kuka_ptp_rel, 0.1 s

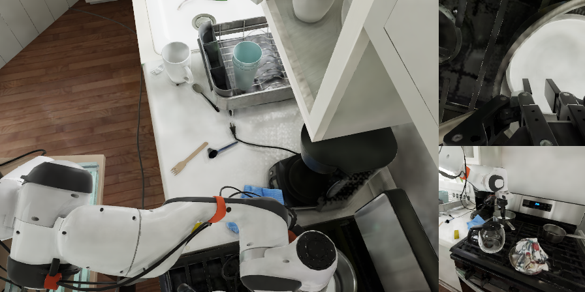R joints -47 32 35 -89 -26 122 57, 678 -238 119, 9 -10 -99, 86 51 3, 23. Camera 473 -337 1136, 3 45 -89, 100 -6 0

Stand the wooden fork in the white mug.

PTP_REL {A1 -0.19, A2 -0.44, A3 0.38, A4 0.60, A5 0.35, A6 -1.03, A7 -0.34}
GRIP(22.1)
